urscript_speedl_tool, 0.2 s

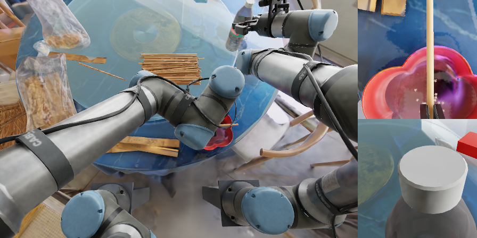R 253 535 599, -43 58 69, 85 0 53, 60. L 115 644 205, 0 100 0, -5 0 100, 7. Camera 753, 1 94 34, 100 -1 0

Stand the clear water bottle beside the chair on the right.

speedl(in_tool([-0.118, 0.200, -0.173, -0.22, 0.01, 0.15]), a=5) # right
rq_move(195) # right
speedl(in_tool([-0.061, -0.025, 0.147, 0.00, 0.00, 0.05]), a=5) # left
rq_move(255) # left
